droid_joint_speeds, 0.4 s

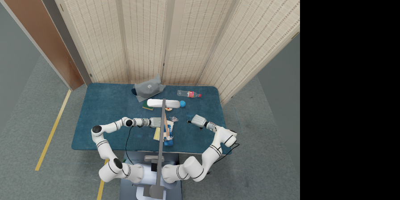R joints 48 -61 -31 -60 -106 78 20, 377 -348 166, -27 15 -95, 49 87 0, 98, tips -42 68 138, -53 157 137, -39 80 76, -54 83 61, -64 75 55. L joints -57 -84 -49 -88 57 -20 71, 358 -25 162, -3 -1 -100, 8 -100 0, 52, tips -3 82 136, 13 128 149, 18 84 88, 28 75 77, 50 74 67. Camera -84 33 1412, 49 0 -87, 2 -100 1

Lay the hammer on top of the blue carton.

[0.00, 0.00, 0.00, 0.00, 0.00, 0.00, 0.00, 0.00, 0.000, 0.000, 0.000, 0.000, 0.000, 0.000, 0.000, 0.000, 0.000, 0.000, 0.000, 0.000, 0.000, 0.000, 0.000, 0.11, 0.21, 0.08, -0.19, 0.02, 0.18, -0.15, 0.33, 0.001, -0.008, 0.008, 0.000, 0.010, 0.002, 0.000, 0.000, 0.000, 0.000, 0.000, 0.000, 0.000, 0.000, 0.000]
